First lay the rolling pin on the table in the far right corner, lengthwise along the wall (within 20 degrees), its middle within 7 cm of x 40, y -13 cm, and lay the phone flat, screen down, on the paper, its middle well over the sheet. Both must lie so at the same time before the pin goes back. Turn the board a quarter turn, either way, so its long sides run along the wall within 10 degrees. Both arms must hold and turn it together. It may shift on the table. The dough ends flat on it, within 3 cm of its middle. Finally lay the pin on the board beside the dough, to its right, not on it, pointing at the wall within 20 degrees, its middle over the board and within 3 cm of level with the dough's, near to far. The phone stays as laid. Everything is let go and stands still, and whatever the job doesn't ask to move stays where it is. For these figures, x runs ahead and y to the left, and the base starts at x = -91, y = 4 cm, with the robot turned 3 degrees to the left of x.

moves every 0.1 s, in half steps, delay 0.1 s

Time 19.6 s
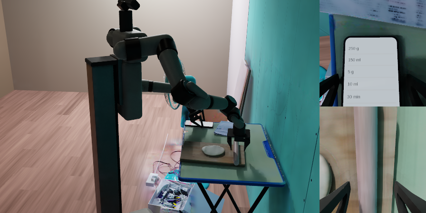C521 R594706642505598518598498482058e524617594 L565714740555583487478500402089e458644739

R496514500 L502506501
R494512499 L500506500
R493508501 L500506500
R494506499 L497506501
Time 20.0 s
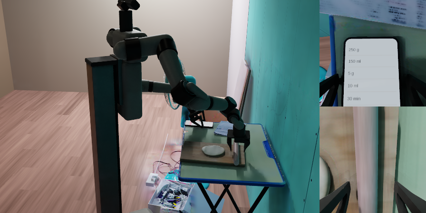C521 R594707642505598518598498482058e524618595 L565714740555582487478500402089e459644739

R494506499 L497506501
R494506499 L497504501
R494506499 L497504501
R496506498 L497504501
R498504499 L497504501
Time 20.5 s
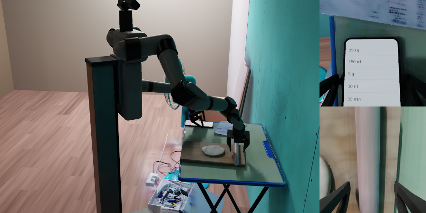C521 R593708642505598518598498482058e524618595 L565714740556582487478500402089e459644739

hold
hold
hold
R496500500500502500479 L499500502
R493500501500502500479 L500496500
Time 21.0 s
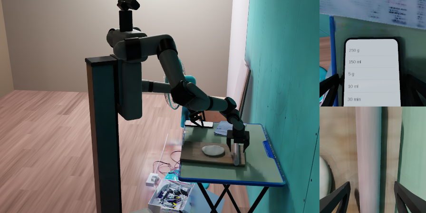C521 R593708642505598518598498482047e524618595 L565714740556582488478500402089e459644739

R496500500500502500471 L500498500500498500477
R499496502500502500483 L501498498500498500477
R502494501498502499492 L500496500500500500489
R502494501498502499492 L500496500500500500491
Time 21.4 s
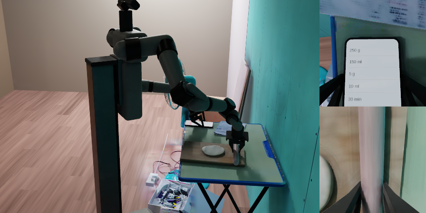C521 R592709642504598518598499482026e523619595 L565714740556582488478500402076e459644739

R502494501500500500492 L500496500498500499491
R502496501 L500498500498500499491
R502488501 L500496500
R500480500 L501492498
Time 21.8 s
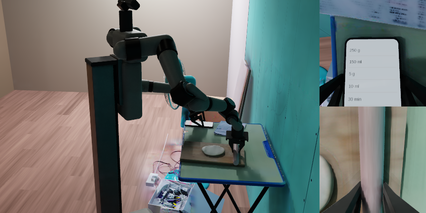C521 R592709642504598517598499481026e523618594 L565714740556582488478500402076e459644739

R507464494 L501486498498498499490
R518454486499500497490 L503480499496498500490
R539454470498500495490 L505474498487498498490
R560454458500498491490 L507468503484496497490
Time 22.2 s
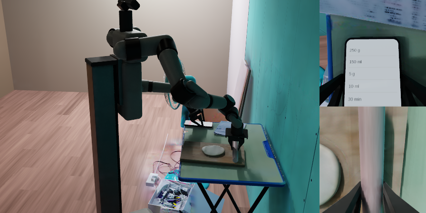C521 R591705641504599517598499482026e524615592 L565713738555582486479497402076e458644739

R550466469501498494490 L506476505488496497490
R547482461498500495490 L505480498486496498490
R553488459501496494490 L505480494479496499490
R555486459499498493490 L505478498481496498490
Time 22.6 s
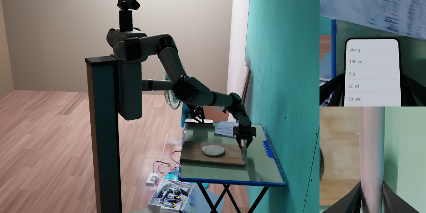C521 R600700634507598516599496484026e525612591 L565709739556580479482487402076e457644739

R559486459500498491490 L508474497481496498490
R562490463502496492490 L510470494477496498490
R550494464501498494490 L509476495479496497490
R547504471501498494490 L512474494478494496490
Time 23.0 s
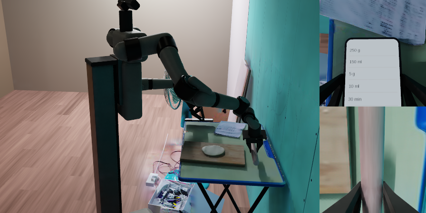C521 R609700624510598515599492485026e527613594 L565706738557577470485474405076e457645739

R550516475502496492490 L512472488473494496490
R542532476502498492490 L513470486470494497490
R532538484502498492490 L514470484469494496490
R522536500503496495490 L518474486468492498490
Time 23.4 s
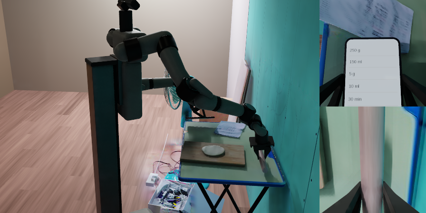C521 R616706618514598515599488488026e530616599 L567701736559570459489457410076e458645738

R518528504 L517478484468492498490
R517512506 L517478482468494498490
R515506505 L519474483469494496490
R514500504 L520472485469492496490
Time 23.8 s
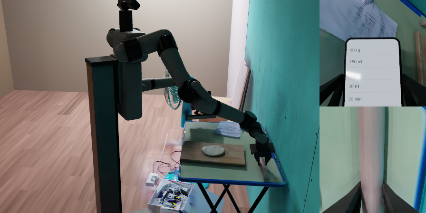C521 R618713617514598515599487489026e532619606 L569698733562560449494439421076e461646735

R508500502 L520472485469492496490
R504500502 L521472483469494496490
R504498502 L519472483469494496490
R504496502501500498533 L520470485469492496490
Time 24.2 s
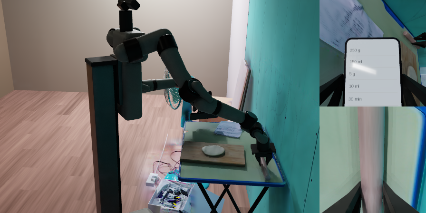C521 R619713618515598515598486489026e532619608 L572694729565546440498422438076e465646732

R504496500501500498533 L520470485469492496490
R505484498501500498524 L520472485469494496490
R503474499501500498505 L520470485469494496490
R498454495500502500533 L521468488469492496490
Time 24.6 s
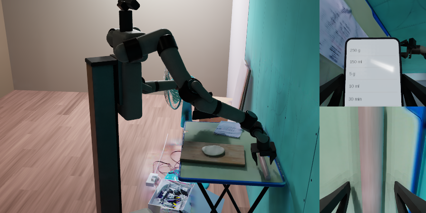C521 R620711619517597517598485489058e532619606 L574691727568534436500412453076e468646730

R490444493501504503533 L520468485469492496490
R474446503506508510519 L521468483469492496490
R468450516513512515500 L520470485467492495490
R464456534519516520500 L520470485468492494490
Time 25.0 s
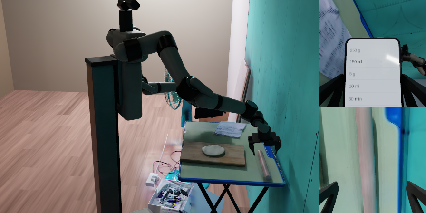C521 R618698622515596522598489483090e529614597 L577686723573518434502403475076e472646726

R463458540523520522500 L518472486469494494490
R476470526516512514500 L513476491479496497490
R479468526516512512500 L513478495484496497490
R469464536520518518500 L515476496482494496490
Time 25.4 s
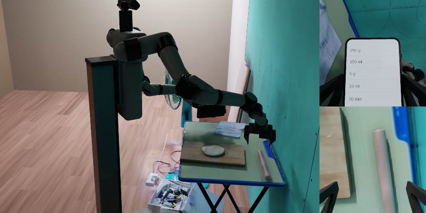C521 R613692629508594533596502473090e528611594 L579684721575509434501401489076e475646724

R476470528516512514500 L511482496486496498490
R472474531516512514500 L506486496489498499490
R460474538522518519500 L507488499490498498490
R468482531516512514500 L506490501493498497490
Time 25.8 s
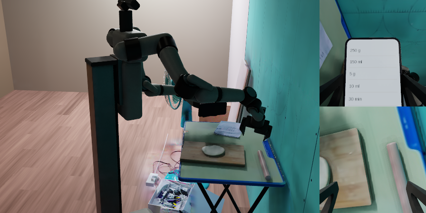C521 R608685636502589545592516464090e527611591 L580682720576503435501400497076e476646723

R467488528514512513500 L505490503
R458484538519518516500 L506486505
R465488532516512512500 L506488505
R461494530516512514500 L506486505e497498512
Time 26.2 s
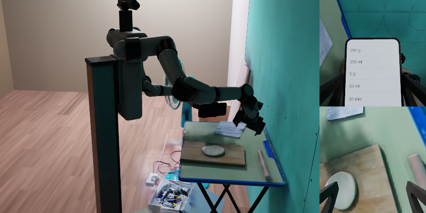C521 R600681646498581559585532459090e523613589 L580682720576502435501400499076e476645723

R455488539520518518500 L505490504e494498513
R463488536516512514500
R459494536516512514500 L500506500
R454486545522518519500 L500504500
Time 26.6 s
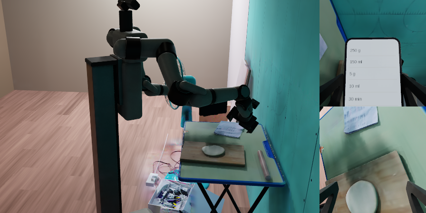C521 R594678651497575566578543455090e520617588 L581680721577500436499400500076e476645724

R462490537517512515500
R460496538517512515500
R458488547523518517500
R466490539518512513500
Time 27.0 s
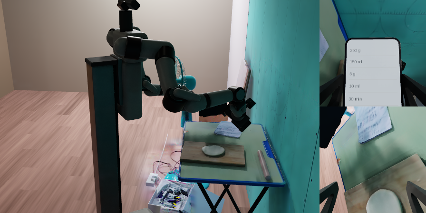C521 R588675659498565576568557453090e514624590 L581681720577500436500400500076e476645724

R469504538517512515500
R473500547522518519500
R467500564530522521500
R467508564531522523500
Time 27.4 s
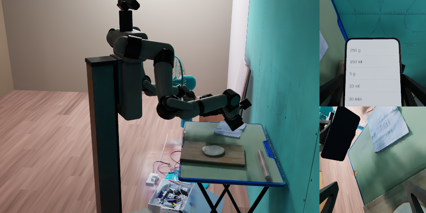C521 R581675669502551586553573456090e507636598 L581681720577500436500400500076e476645724

R471510561529522523500
R475506561530522521500
R475510557529522523500
R475512557528522524500e455536558 Le493500510
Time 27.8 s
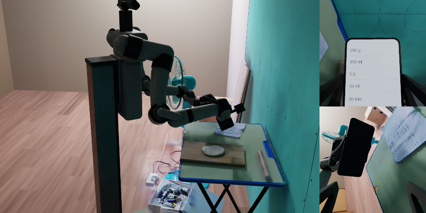C521 R577676681508535593538585465090e499646609 L581681720577500436500400500076e476645724

R475512557528522524500e454530556 Le493500510
R474512559529522523500
R474512561530520521500 L497504501
R478510551526518519500
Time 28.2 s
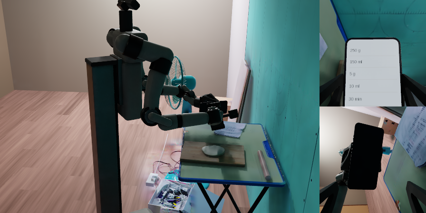C521 R572678693520516597517596480090e489653622 L581680720577500436499400499076e476645725

R485508537517514515500
R488506530515512511500
R489504528515510511500
R488506525513508510500
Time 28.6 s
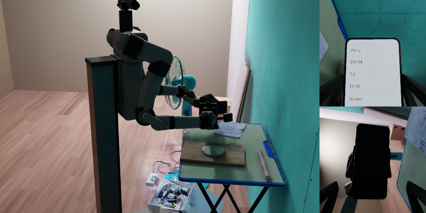C521 R570679699527509596509599489090e483655629 L581681720577500436500400499076e475645725

R491506520510508507500
R491504518508506506500
R491504514506504505500
R494504513506504505500
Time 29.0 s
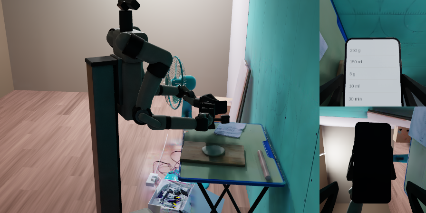C521 R569680703531504595504600495090e480655634 L581680720577500436499400500076e475645725

R494504513506506505500
R490504515507506508500
R492504512506504505500
R496502505
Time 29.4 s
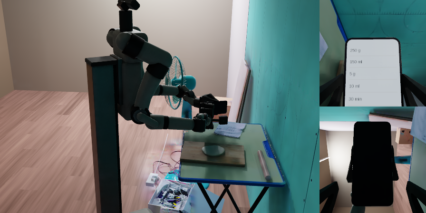C521 R568680705534502594500600498090e478655636 L581680721577500436499400500076e475645725

hold
hold
hold
R504500506 L514500493
R510500511 L527500490
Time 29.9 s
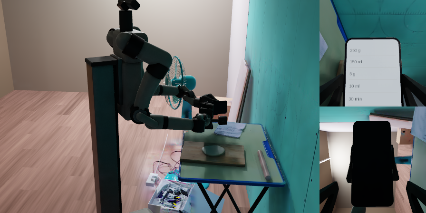C521 R568681705535501594500600498090e478655636 L581681720577500436500400500076e476644726

R523498522498500499500 L535498488
R535492530 L539488488
R529488523 L528486493
R524494520 L512488497
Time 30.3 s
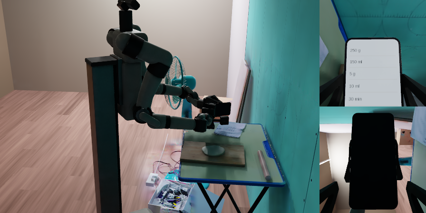C521 R572680709535501594500600499090e481655638 L587682718577500436501400500076e480642727

R519500520 L504494500
R518500522 L503496499
R517492519 L503496499
R514496518 L502496501
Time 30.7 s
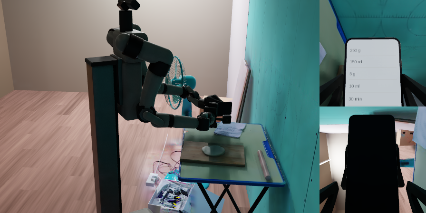C521 R575681712535502594499600498090e485655640 L587681718577500436500400500076e481641727

R509498518 L502496501
R505498513 L502496501
R506496512
R507498514
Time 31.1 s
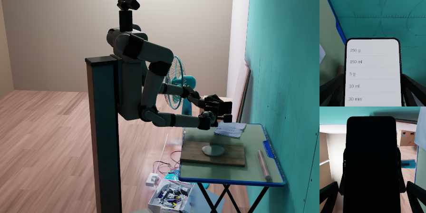C521 R576681714535502594500600498090e487655641 L588681718577500436500400500076e481641727

R507496514
R506496512
R504498506498500499477
R503498504498500499477
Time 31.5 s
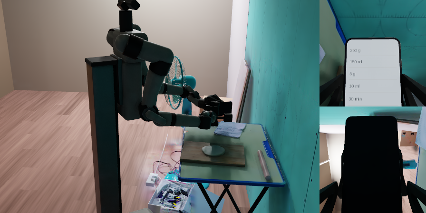C521 R577681716535502594500600498084e487654642 L588681718577500436500400500076e481641727

R503496504498500499488
R503498504498500499492
R501500503498500499492
R501498503498500499492
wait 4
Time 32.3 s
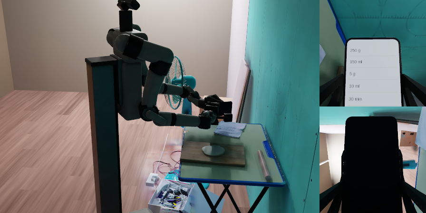C521 R577681716535502594500600498076e487654642 L588681719577500436500400500076e481641727

L499502497499500502515
L501502498500500500515
L501500498500500500511
R500494500
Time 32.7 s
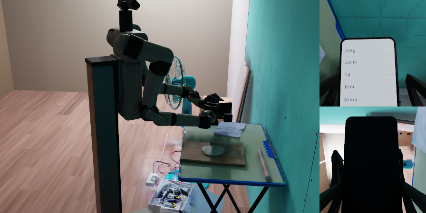C521 R577682716535505594499600495076e487654642 L588681718577500436500400500089e481641727

R500494500
R500494500
L490502506
L482502516
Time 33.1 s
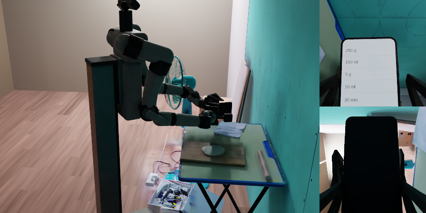C521 R577682716535504594500600496076e487654642 L588680718577500436499400500089e481641727

L464502529
L446506543
R503506499495498497490 L444508549504504500500
R506508501490496493490 L447508541508508497500
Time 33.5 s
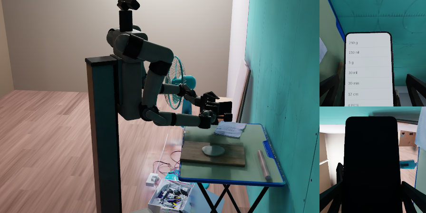C521 R577681716535503594500600497076e488654642 L580680725576499435498400499089e476643730

R515510505482492487490 L459504530515518492500
R520510509477490483490 L470498521521524488500
R524510509473488478490 L480496528527524486500
R525512508471486477490 L481498531527526484500
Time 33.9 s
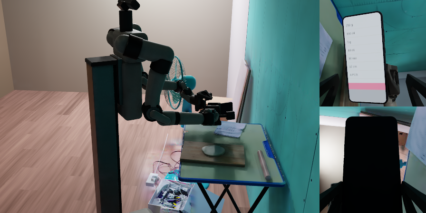C521 R580684717529515594511598481075e493653639 L573679728565502424489401488089e473639740

R525514508471486477490 L479500526527528486500
R526514506471488477490 L478498527527526486500
R526514506469488477490 L480496528526526483500
R526516506469486477490 L479498526526526483500
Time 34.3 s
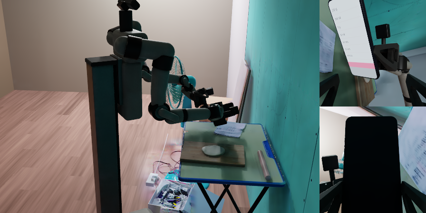C521 R583687719524529593526590465075e501651636 L570679731551509414476406476089e474632748

R529516505469486477490 L479500526525526485500
R530516503469488477490 L480500524525526485500
R527516504469488477490 L482506525526526483500
R525516503469488477490 L483510523526526483500
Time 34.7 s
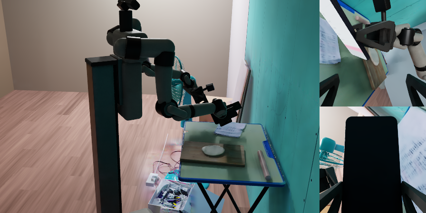C521 R588692721520546586545573450075e510647635 L566679734533520408457417466089e477624753

R526520501469488477490 L483514523525526485500
R526520501469488477490 L483512521525528485500e518464513
R524522500469488477490 L483512521525528485477e519464511
R524520500469488477490 L486508524526528483477
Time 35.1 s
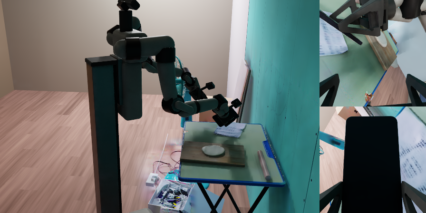C521 R590696721520559578559556442075e516643635 L562682737519532407443427463084e479620755

R524520500469488477490 L485510526526526483489
R526518501470488475490 L481514522525526485500
R526518501470488475490 L481516522522528486500e507476508
R524520500469490477490 L481514522523528484500e510472507
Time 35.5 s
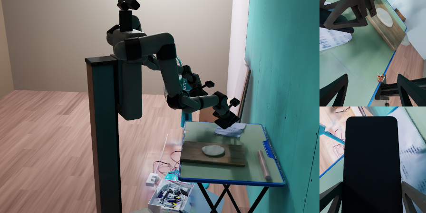C521 R594703721524574563573529438075e522638638 L558685741504548412426443465066e481616757

R523516507471490477490 L486508524525526485500
R524512511472488476490 L491506524526528483500
R523514508477490478490 L488510525526528482500
R519516507484492483490 L485514522526528483500
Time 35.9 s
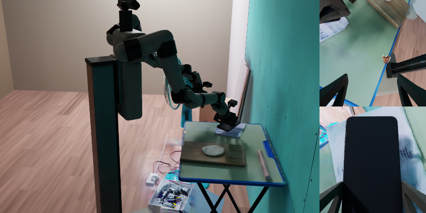C521 R597708722531581550580506441075e526634643 L556687745493562422414457473066e482612758

R514520504489496490490 L485514522526526483500
R508520506496498494490 L484512524524526482500e496474514
R505514509 L486510524524528482500e496470514
R506510505 L490508531526526483500
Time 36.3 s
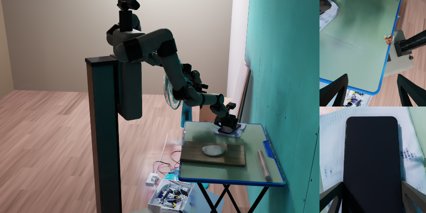C521 R598713722533582546582500442075e527633647 L552690747487574434406470485066e480610760

R504506500 L488508530526526483500
R502506496 L485510522524528482500
R503506495 L485512522524526482500
R503504495 L485512526526526483500
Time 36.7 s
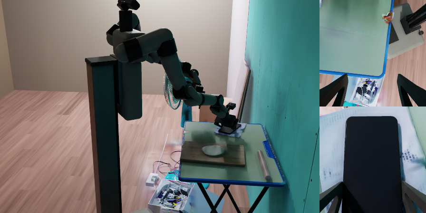C521 R598713723534581547582499443075e527632649 L549692751485587453401484501066e478606762

R501502494499500502514 L488510525526528483500e487476514
R501502494499502502510 L489508524524528482500e487476514
R502490496498502499513 L489506524524528482500
R502482492498502499505 L488506525524528482500
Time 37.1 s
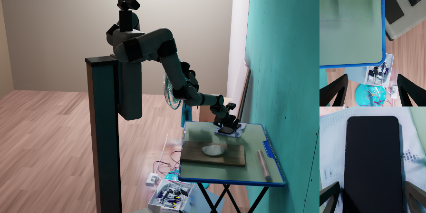C521 R598713723533582547582500443087e527633647 L547695756488595472402494519066e475602765

R493464488498500499500 L487508523523526484500
R479458479496498500500 L488508521521524483500
R458464471495494502500 L492504516514518489500
R443478462492494503500 L494502513510512494500
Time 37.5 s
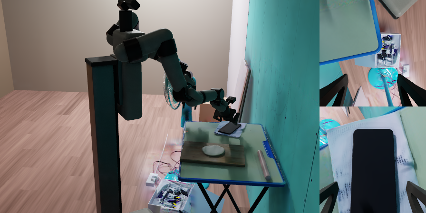C521 R597703723534581548583499444090e527634642 L544697758494599486406499533066e472600767

R449492463490496502500 L498500510507506494500
R447496466492494503500 L498498504
R438488466492492503500 L500498504
R438486466492492503500 L501498507
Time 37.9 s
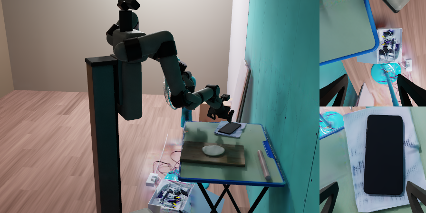C521 R587698717530583547585498447090e524636632 L544697759496599490407500538066e470599767

R436496463492492503500 L502498505
R432500461490492502500 L502500505
R429504462489492504500
R429508464491492505500e464516463
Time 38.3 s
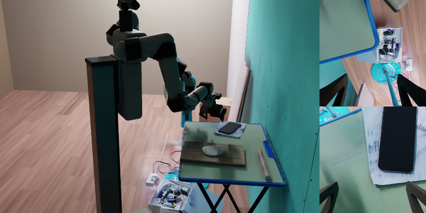C521 R574696712526586545588497453090e520638623 L544697760496599490407500538066e470599767

R431510463492494503500e460516463
R425514462494494504500
R456512472495496502500
R452510475494494504477
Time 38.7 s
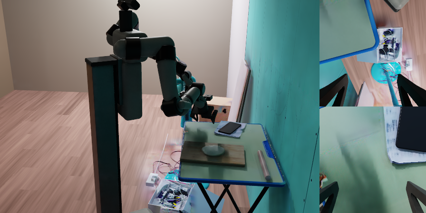C521 R562696706523587543590497457090e514640616 L544697760496599490407500538066e470599767

R442508468492492503477
R426508465492492503489
R447514473492496503500e468510478
R450512474495496502500e467508480 L502502496
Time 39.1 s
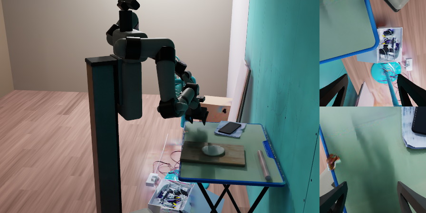C521 R550698700520590539592497461066e510640610 L544697760496599490407500538066e470599767

R442506473495492502500 L505504494
R428508466492492503500 L506504492
R452512471493496501500 L503504495
R455510474495494502500 L506506492
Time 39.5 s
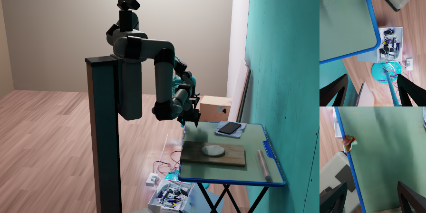C521 R539699696516591538594498465066e505640605 L545697759497599491407500538066e471600767

R446506470493492501500 L510512489
R431506468493492501500 L513514482
R427514463492492503500 L517516477
R429516462490490502500 L519518478
